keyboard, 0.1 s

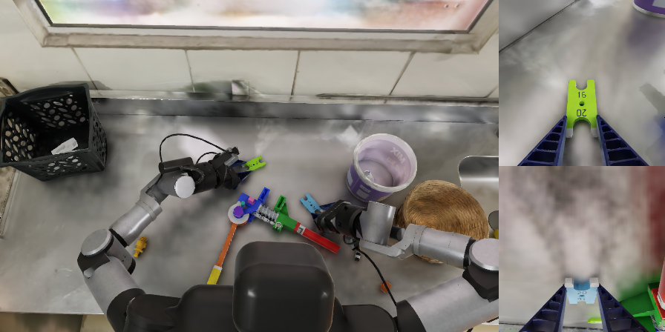R 234 1169 354, -29 88 37, -78 0 -62, 36. L 9 1167 505, 77 47 42, 48 0 -88, 36. Camera 1181, 1 92 40, 100 -1 0

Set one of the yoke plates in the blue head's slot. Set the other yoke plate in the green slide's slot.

R> x36 L> d1 r7 x36
